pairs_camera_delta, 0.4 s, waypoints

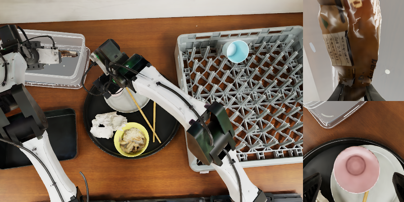R -133 -77 852, -35 -1 94, 69 -67 25, 93. L -428 -181 987, 3 -22 98, 4 98 22, 23. Camera 894, -1 -36 -93

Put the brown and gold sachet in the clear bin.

R: position x=-1 y=+4 z=+14 rotation rx=+0.2 ry=-0.1 rz=+0.0 grip=+1 | L: position x=+0 y=+0 z=+0 rotation rx=+0.0 ry=+0.0 rz=+0.1 grip=+19
